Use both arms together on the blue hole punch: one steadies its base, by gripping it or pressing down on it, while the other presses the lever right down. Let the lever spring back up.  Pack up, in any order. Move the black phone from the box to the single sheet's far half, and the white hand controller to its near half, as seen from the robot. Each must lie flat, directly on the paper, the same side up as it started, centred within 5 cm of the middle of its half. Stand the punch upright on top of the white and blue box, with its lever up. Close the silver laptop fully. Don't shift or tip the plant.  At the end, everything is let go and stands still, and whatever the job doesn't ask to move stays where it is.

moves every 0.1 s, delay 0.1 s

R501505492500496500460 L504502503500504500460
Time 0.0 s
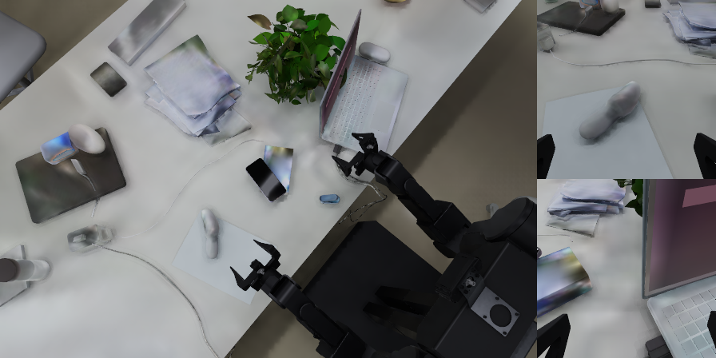C575 R561773350431539561566499575099e656781281 L483769263429535560565502576099e564781179

R503510483499491499460 L509503506500508500460
R508518474498487497471 L515506508499512500460
R512520470500484496492 L520510510498516500460
R508513478500489497500 L515509507498512499460
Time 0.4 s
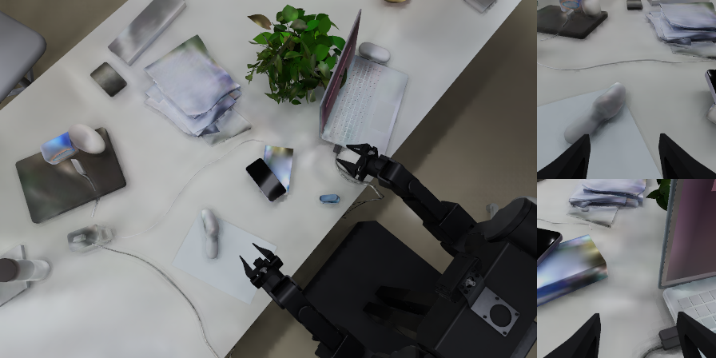C575 R562777343424540550555499584054e662780280 L487769266437534570574501567041e563780176

R507513477500489497500 L513510506498511500468
R505513470500484499500 L519510511499516500488
R508514476500488497500 L514512506497512499500
R511519477499489495500 L513512505497511499500
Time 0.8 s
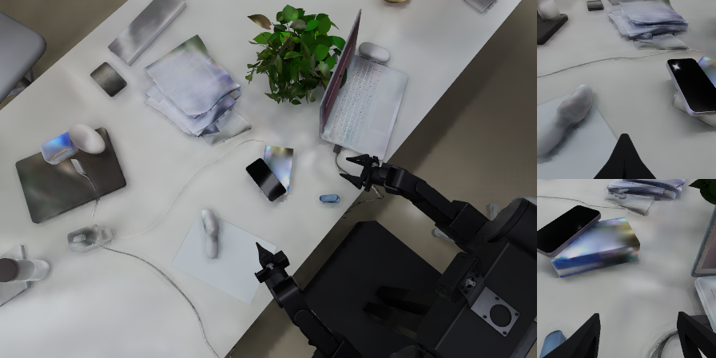C575 R564782333416541536539498592055e672777282 L493771271451534580586502552000e559779171

R506518470499484497500 L519510511499515499500
R507517477499488497500 L514509508498512500500
R511523478498489495500 L512509507498512500500
R508523470498485496500 L517507512499516500500
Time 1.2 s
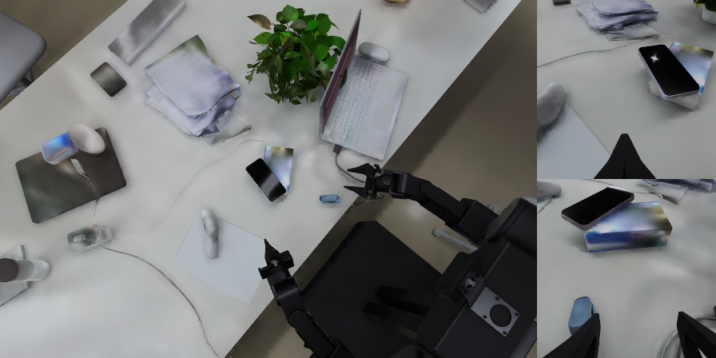C575 R566786324412543521522498597055e680773285 L500775274466536587593501536000e554777167

R509522477498488496500 L510506509498511501500
R509520483498492496500 L510506509499512500500
R507517482499491497500 L519507513500517500500
R507515486499493496500 L519510514498519501500
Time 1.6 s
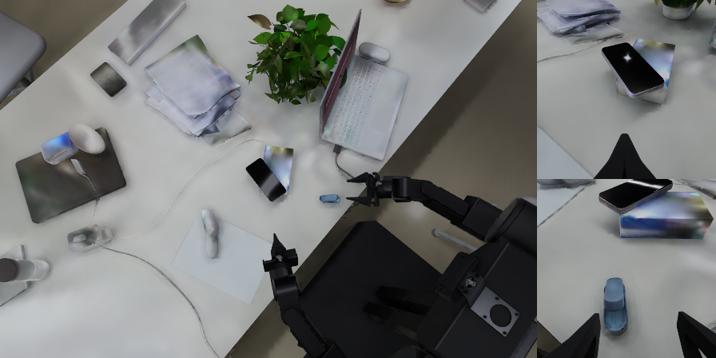C575 R567791315410544507507499600055e683771287 L508777279485536592599501516000e548774167

R507513496499498496500 L519510513498519500500
R504507499 L518510514498519500500
R504507498 L518511514498518500500
R504507498 L518511514499518500500
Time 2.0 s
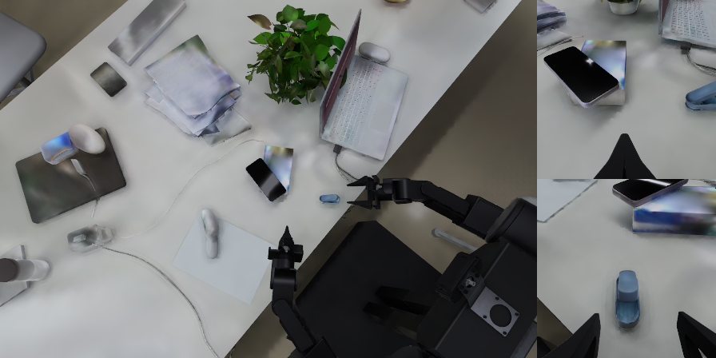C575 R568792313411545503503499600055e684770289 L518780285511537592599501488000e538772170

R504507498 L519511513499519500500
R503506498 L517512513498518500500
R502503499 L516511513498518500500
L518510513498518500500
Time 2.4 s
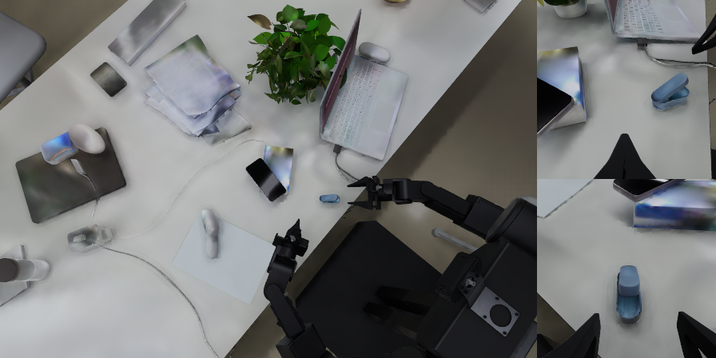C575 R568794313411546503503499600055e685770289 L527784291536537586592501461000e530769177

L516510513498516500500
L512506512499511499500
L511506511499509499500
L511505508499509500500
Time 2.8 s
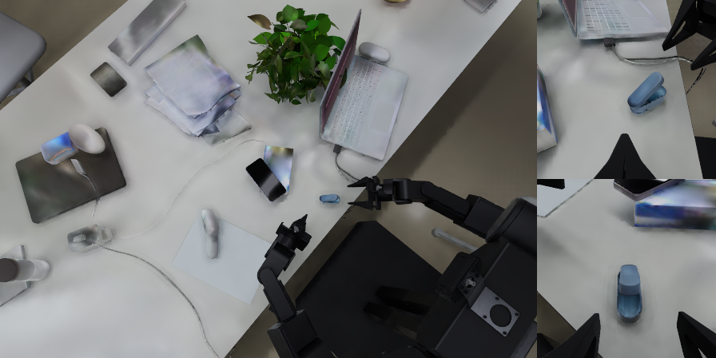C575 R568794313411546503503499600055e685770289 L533787295553537576582500443000e523766186

L510504509499508500500
L508502508500507500500
L507503507500506500500
L506503506500505500500
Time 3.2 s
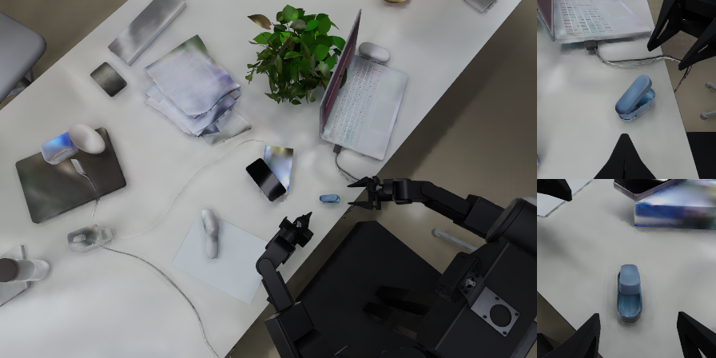C575 R569794313411546503503499600055e685770289 L537788297561537570575500434000e521765192

L507502506499505500500
L507501506499506500500
L506500506500505500500e490492511
L502500505e492493506
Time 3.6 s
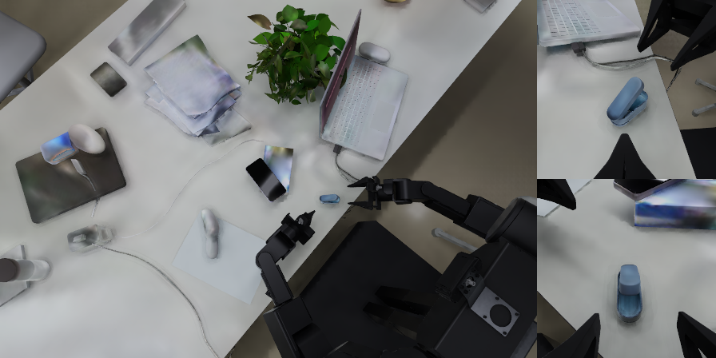C575 R569794313411546503503499600055e685770289 L540789298566537565570499429000e519764196

hold
L497501499
L497501499
L497501499
L497500499
L498501499
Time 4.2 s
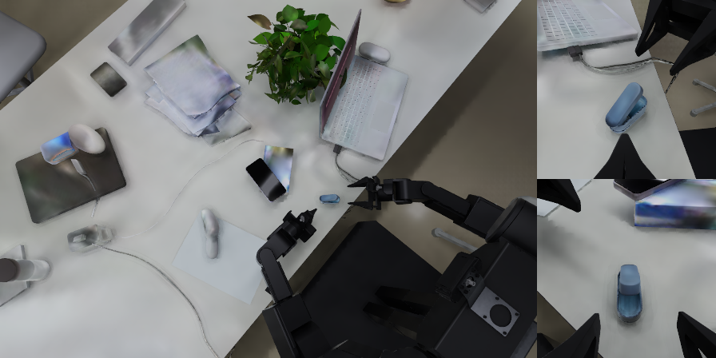C575 R569794313411546503503499600055e685770289 L541789299567537564569499428000e518763198

L498500499
hold
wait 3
R494508499 L509502507
R489516498 L518505514
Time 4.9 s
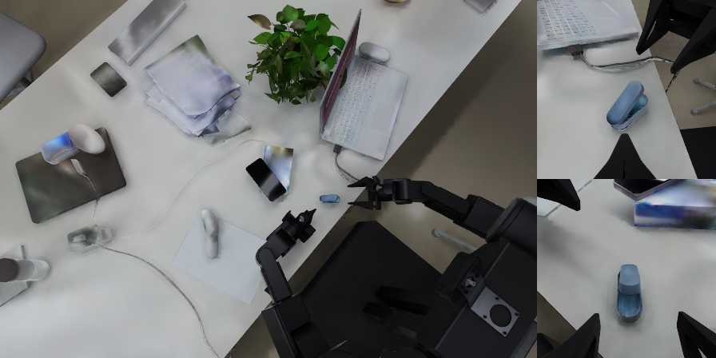C575 R569794313412547502502499600055e685770289 L540789299567538564569499428000e518763198

R484521498 L529507521
R478518499 L539506525
R478515498 L537506522
R481514498 L533508518
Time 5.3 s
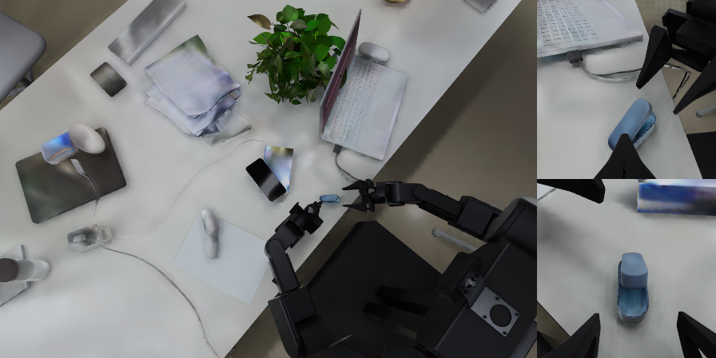C575 R565803312412548502502499600055e681772289 L548791307566538565570501428000e521765204

R482513498 L530509517
R482511499 L523505511
R481509499 L515502504
R486504500500500502460 L507502500
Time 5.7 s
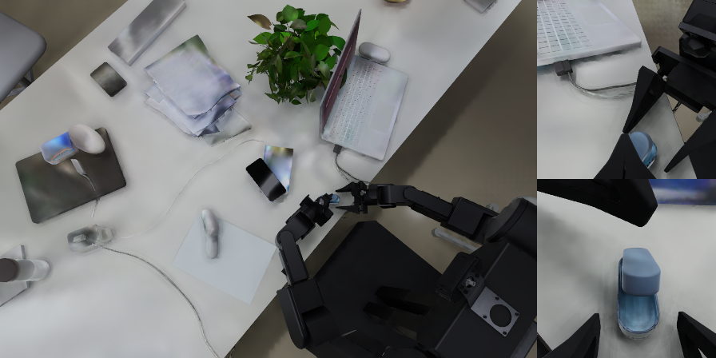C575 R561809312412548502502500600055e676774289 L555793313567538564569501428000e525767209

R490499499500500502460 L506503499
R493497499500500501472 L506503499
R493497499500500501486 L506503499
R493497499500500501486 L505501500
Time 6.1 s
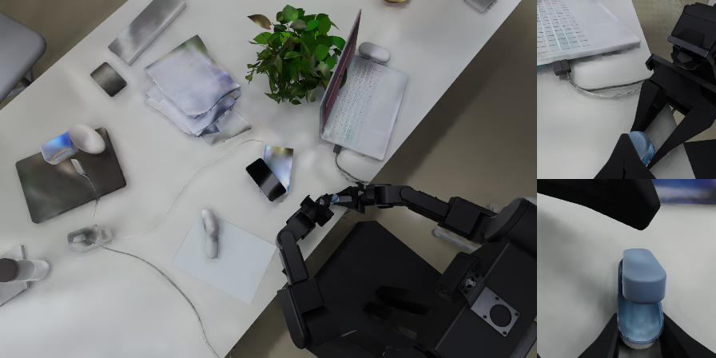C575 R559810312412548502502500600027e675775289 L556793312567538564569500428000e526767209

R493497499500501501486 L504499501
R494497499 L506507502
R496497499 L508514501
R498497501 L508517499
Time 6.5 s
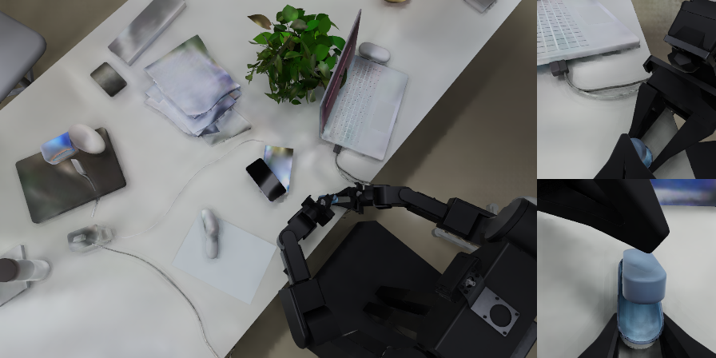C575 R558810311412547502503500600027e674775289 L557795313567537564569501428000e527768209

R498498501 L505511498
R499498501 L504509499
R499498500 L504510499
R499498500 L505512498
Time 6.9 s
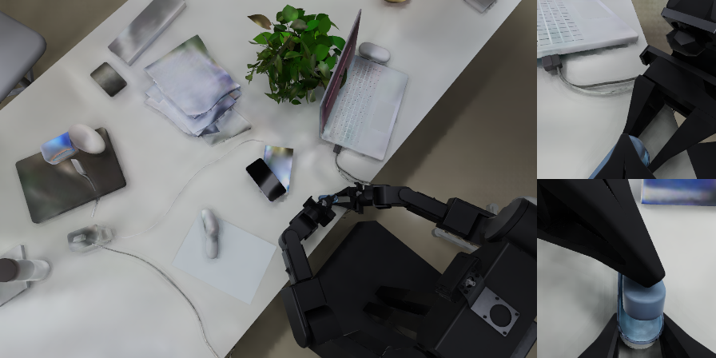C575 R558810312412548502503500600027e673775289 L558798313567537565569500428000e528768209

R499498500 L504512498
R499498500 L504511498
L503511498
L503510498
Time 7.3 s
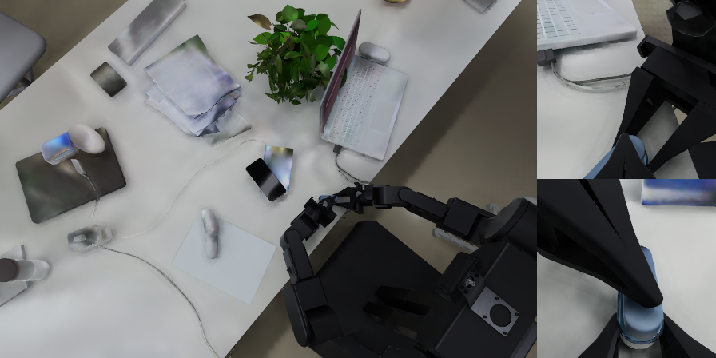C575 R558810311412548502503500600027e673775289 L559801313567537564569500428000e528768210

L503508498
L502505498
L502504498
L502505498
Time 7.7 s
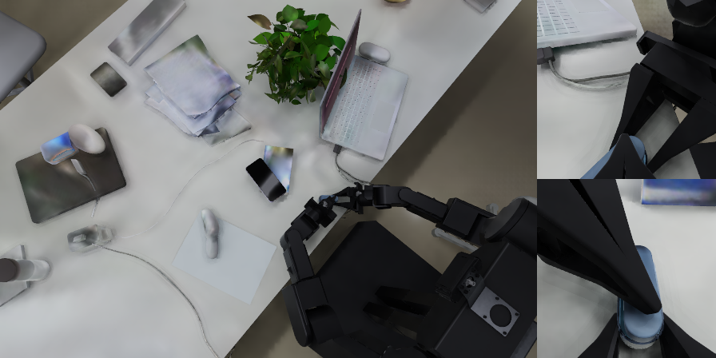C575 R558810312412548503503500600027e673775289 L560802313567537565569500428000e528768210

L502505498
L502505498
L502504498
L502504498
L502504498
L502504498
L502504498
L502503498
L502504498
L502503498
L501504498
L501503498
L498493498
L494482498
L486470496
L479460496504499500500
L476464498505499501500
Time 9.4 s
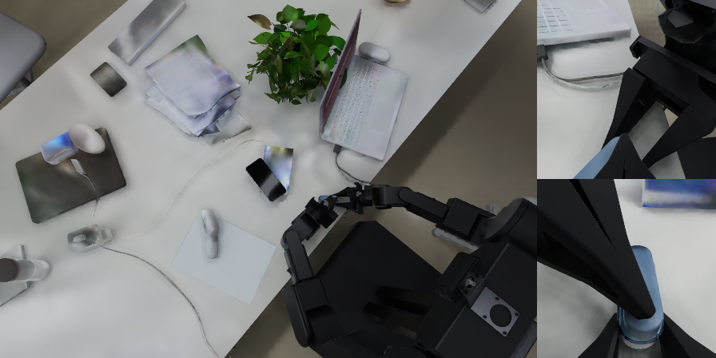C575 R558810311412547502502500600027e673775289 L560799311568539562568496427000e528769209

R501502501500500500529 L470472492504498502540
R501502501500500500529 L466474486503497502540
R502503500500500499521 L459472483504497503540
R510499500 L456477486501493503540
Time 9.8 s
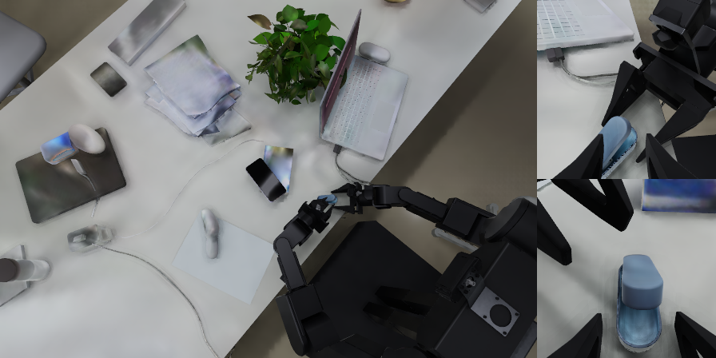C575 R557809311411546502502500600053e674775289 L552793306567539563570495429036e525767203

R519494500 L455481491499490504540
R524491500 L456481493500489504533
R527488508500500496460 L457482492499489503516
R523480516500501494460 L456483492498489504505
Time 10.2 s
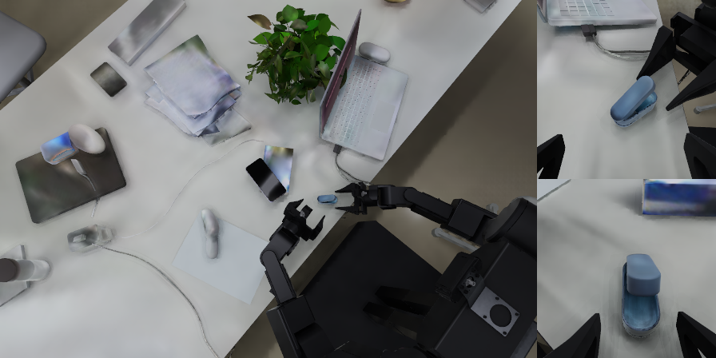C575 R561806311412547502503501600047e677774288 L537792301558546568578492438087e520765196

R519472522502502496461 L456485492498489504500
R509471524501502495482 L457483492499489504500
R502474527501503493500 L457483492499489504500
R495470532502503495500 L458482492499489504500
